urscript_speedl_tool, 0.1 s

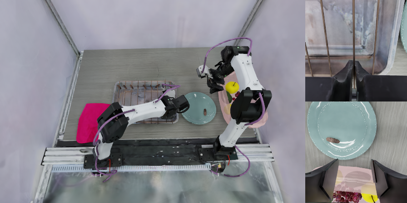R 297 766 495, -48 88 -5, -9 1 100, 60. L 64 873 378, -1 88 48, 100 2 -1, 2. Camera 941, -1 88 47, 100 1 0

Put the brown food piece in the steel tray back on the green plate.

speedl(in_tool([0.063, 0.021, 0.059, 0.00, 0.00, 0.00]), a=5) # right
rq_move(76) # right
speedl(in_tool([0.032, -0.083, -0.064, 0.00, 0.00, 0.00]), a=5) # left
rq_move(255) # left
